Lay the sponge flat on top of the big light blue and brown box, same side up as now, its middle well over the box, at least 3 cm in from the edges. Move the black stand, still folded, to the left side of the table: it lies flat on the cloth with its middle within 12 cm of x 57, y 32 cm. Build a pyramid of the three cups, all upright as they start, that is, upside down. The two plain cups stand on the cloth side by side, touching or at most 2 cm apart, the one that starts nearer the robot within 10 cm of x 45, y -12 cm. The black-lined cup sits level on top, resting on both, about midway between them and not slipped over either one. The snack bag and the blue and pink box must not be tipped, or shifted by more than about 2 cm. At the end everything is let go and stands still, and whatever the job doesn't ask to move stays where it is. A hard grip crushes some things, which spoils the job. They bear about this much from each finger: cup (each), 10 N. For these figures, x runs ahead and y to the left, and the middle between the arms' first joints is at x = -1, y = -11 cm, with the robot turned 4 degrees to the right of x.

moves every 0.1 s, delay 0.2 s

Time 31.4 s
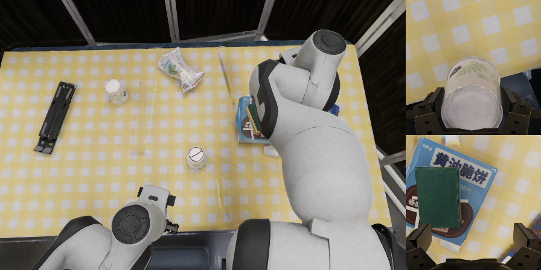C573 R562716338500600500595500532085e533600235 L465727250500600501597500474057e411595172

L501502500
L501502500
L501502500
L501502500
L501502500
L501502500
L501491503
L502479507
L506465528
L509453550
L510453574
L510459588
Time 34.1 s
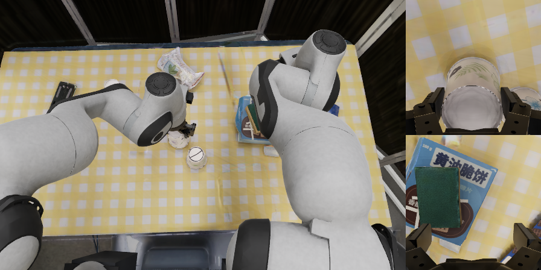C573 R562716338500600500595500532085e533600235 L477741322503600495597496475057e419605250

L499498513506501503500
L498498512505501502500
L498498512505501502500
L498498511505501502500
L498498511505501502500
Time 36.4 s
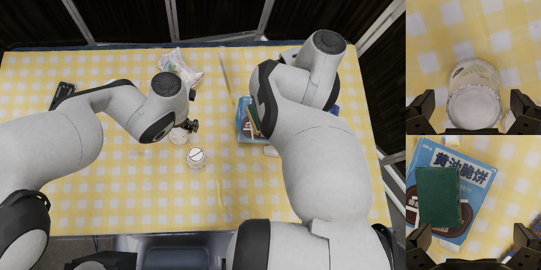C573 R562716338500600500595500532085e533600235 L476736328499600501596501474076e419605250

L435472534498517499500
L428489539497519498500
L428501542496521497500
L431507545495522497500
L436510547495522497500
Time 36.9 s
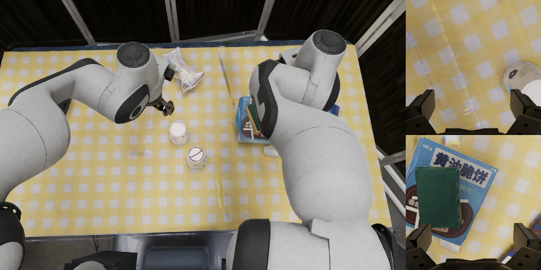C573 R562716338500600500595500532085e533600235 L452724342497600503589504455076e412602247

L439511550496522496500
L446511548497519496500
L450510545497517497500
L463508535497513498500
L474505527498510498500
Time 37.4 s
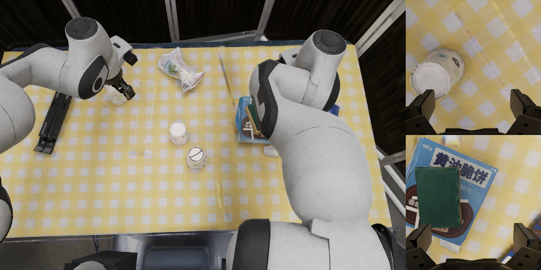C573 R562716338500600500595500532085e533600235 L425726358499600501577502436076e404607254

L489503516498507499500
L498500508499505499500
L503499503499504499500
L504498501499504499500
L504498500499504499500
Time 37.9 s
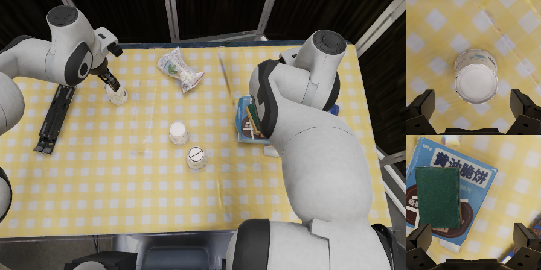C573 R562716338500600500595500532085e533600235 L418728365500600501573501432076e400612259

L504498500499504499500
L503498500499503499500
L503499500
L502500500
hold
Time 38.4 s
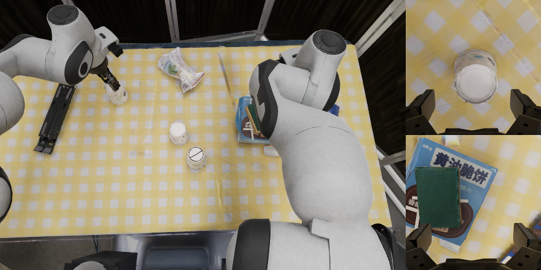C573 R562716338500600500595500532085e533600235 L418728365500600500571500430076e400612259

hold
hold
hold
hold
hold
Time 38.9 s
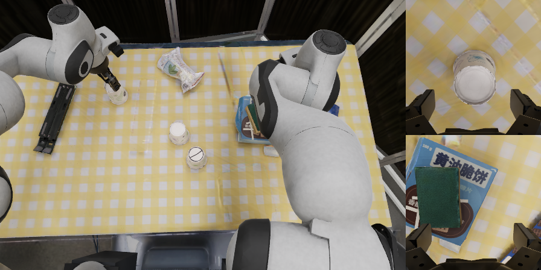C573 R562716338500600500595500532085e533600235 L418728365500600500571500429076e399613259

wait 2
L501507500
L502516500
L503529500
L503539501
L501538502
L499533503
L497522504502500503500
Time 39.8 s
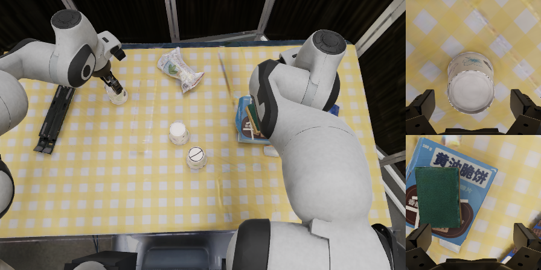C573 R562716338500600500595500532085e533600235 L420736364503600498571497430076e399615262

L496511505502500504500
L496503506503501504500
L496500506503501505500
L496500505503501505500
L495501504503501505500
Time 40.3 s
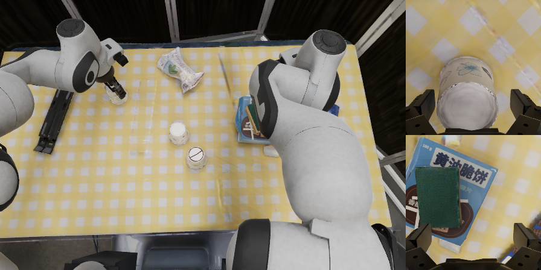C573 R562716338500600500595500532085e533600235 L420742364504600497571495430076e398619265

L495501504503501505500
L496501503502500504500
L498500501502499502480
L499499500501498501480
L499499500501499501482
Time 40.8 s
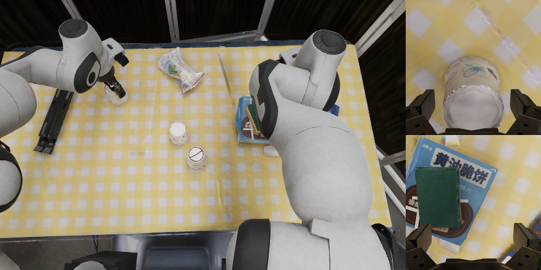C573 R562716338500600500595500532085e533600235 L419742365501600499570499429074e399619265

L498499498
L499503498
L499506498
L499500497
L499493497
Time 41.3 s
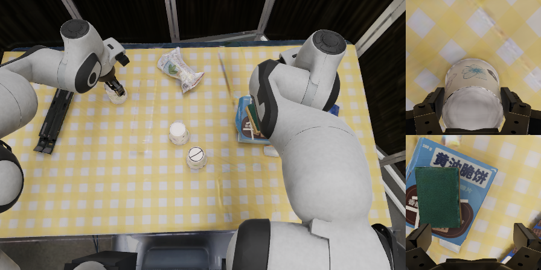C573 R562716338500600500595500532085e533600235 L419742365500600500571500429056e399619265

L499478497
L499464497
L499456496
L500453494
L503465492497500498500
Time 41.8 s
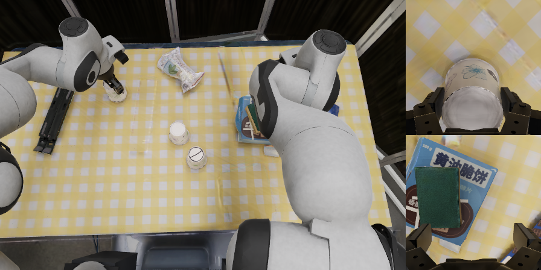C573 R562716338500600500595500532085e533600235 L418737367498600502571502429056e400617263

L506479491497500497500
L507491490496499495500
L508498490496499495500
L507500490496499495500
L507500491496500495500
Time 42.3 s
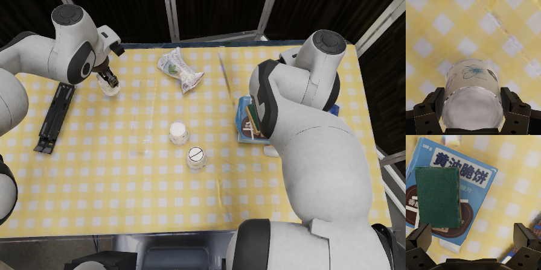C573 R562716338500600500595500532085e533600235 L417728367496600503571505429056e401613260

L506499493497500495500
L504499495498501497500
L501499497
hold
hold
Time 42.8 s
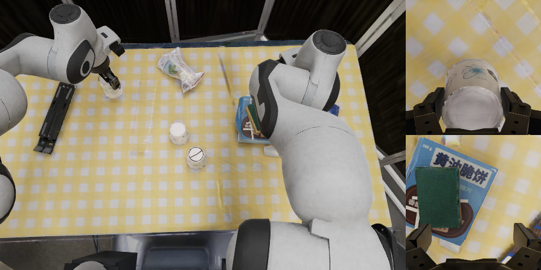C573 R562716338500600500595500532085e533600235 L419728365500600499572500430056e400613260

hold
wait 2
L507500492
L515501484
L531502466
L543502453
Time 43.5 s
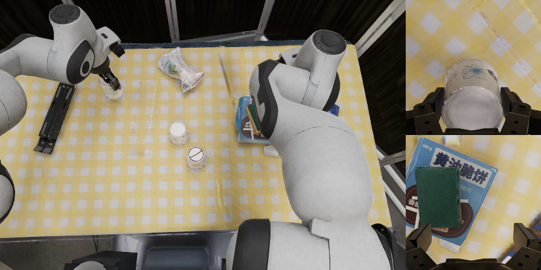C573 R562716338500600500595500532085e533600235 L420729363500600498570499429056e401611258

L553502441
L557501434502498501500
L558500431503497502500
L556500431503497502500
L549505439503497502500
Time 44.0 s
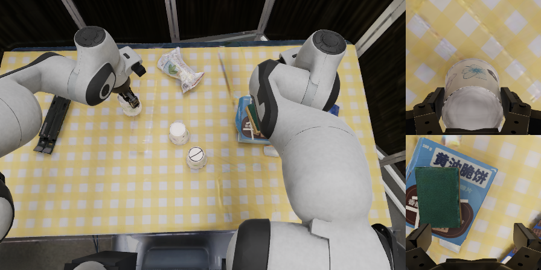C573 R562716338500600500595500532085e533600235 L441731344502600497569496427056e406606252

L542511447503497501500
L527518466503496501500
L515524482503496500500
L505523496503497500500
L499521505503497500500
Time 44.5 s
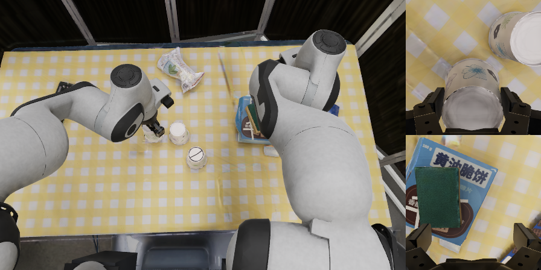C573 R562716338500600500595500532085e533600235 L457736324501600497569497428056e413601245

L499516509503498501500
L501513510503498501500
L503510510503499501500
L504508510504499501500
L504507510504499502500
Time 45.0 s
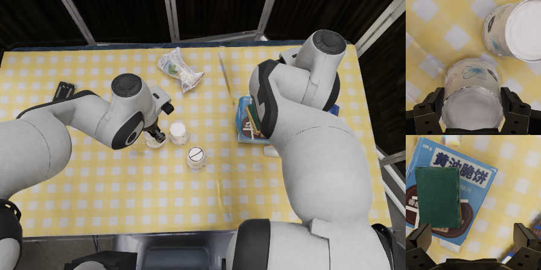C573 R562716338500600500595500532085e533600235 L456740323502600496570496429056e413601246

L503507510503499502500
L503507508
L503505507
L502503507
L500500506
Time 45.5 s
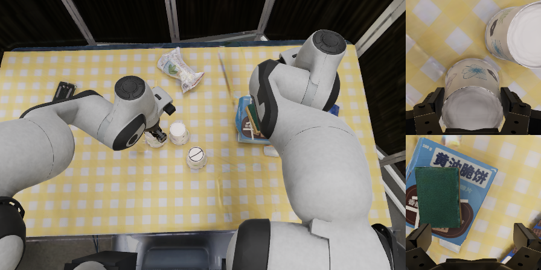C573 R562716338500600500595500532085e533600235 L457741324500600499571499429056e414602247

L500499504
L499498501
L499498499
L499498498
L499499498
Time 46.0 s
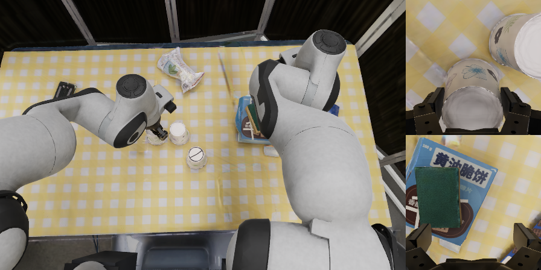C573 R562716338500600500595500532085e533600235 L457742326500600499571499430056e414603248

L499499498
L499499498
L499499498
L499499498
L499499498
L499499498
L499498498
L500498499
L500498499
R489502494500500500491 L500498499501500500519
R478504489500500500491 L500498499501500500519
R454508478500501500492 L500487499501500500518
R433510467 L500476499501500500506
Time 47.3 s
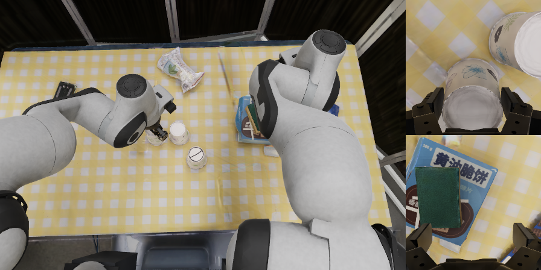C573 R561716337500600500594500533076e532599234 L457742325500600499571499430070e414602247

R417509457500503500500 L494461495
R410507450501503500500 L488449491
R410506447501504500500 L468451478
R413505446501504500500 L449457464
R416506447501505500500 L432468452
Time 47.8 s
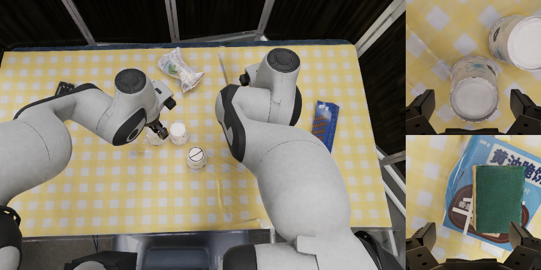C573 R533723327500600499595500532076e529597228 L456731326499600500571501430076e414598239

R418506449501504500500 L422475444
R425506453502504500500 L421478442
R432506457502504500500 L422478442
R450503466501503499500 L432478448
R465501474 L440479454
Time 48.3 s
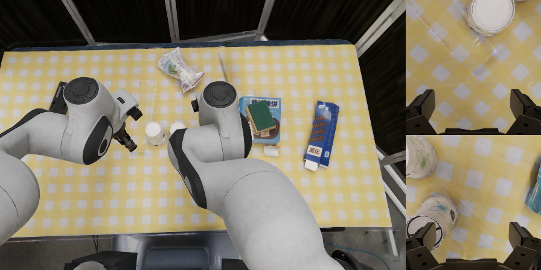C573 R501727310499600499596501528076e526594221 L430721309498600498571500430076e416591216

R484497484 L457483465502500497500
R496495491502502499500 L470487474502500497500
R502494495502502499500 L485492484502501496500
R503494495502502500500 L495496492501501496500
R503494494 L501498496501501496500
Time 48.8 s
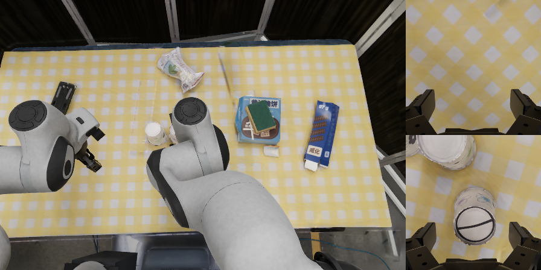C573 R492729304500600498596501528076e524593219 L412716296496600498571501430076e419590198

R503494494 L503499498501501496500
R503495494 L503499498501501496500
R503496496 L503499498501501496500
R502497498 L502499498501500496500
hold
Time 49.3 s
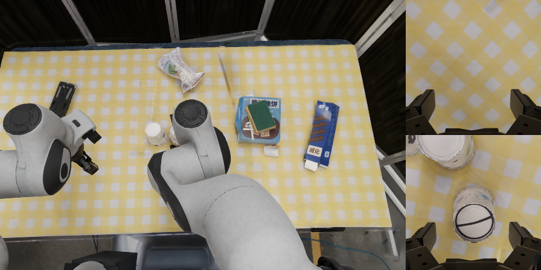C573 R492728303499600500596501527076e525593217 L412716295498600499571500429076e420590195

L499498499
R501502502 L498498500
R501502502
R501502502
R500502502
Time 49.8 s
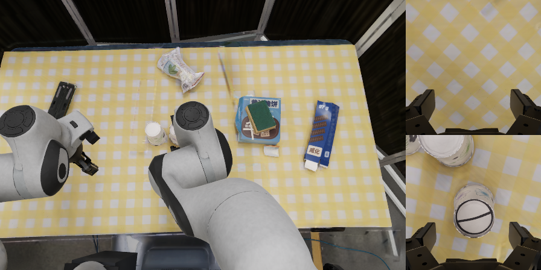C573 R493727302499600500596501526076e525593216 L412715295500600500571499430076e420590194

R500502502
R500502501
R500502501
R499502501
R499510502
R499518503
R499531503
R499541503
R498539501
R497534501
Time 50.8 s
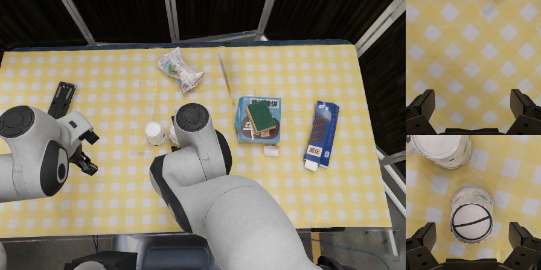C573 R493731303500600501596500526076e524593219 L412715295500600500571500430076e420590194

R495521500
R493511501
R493503502
R492500502499499503500
R493499502499499503500
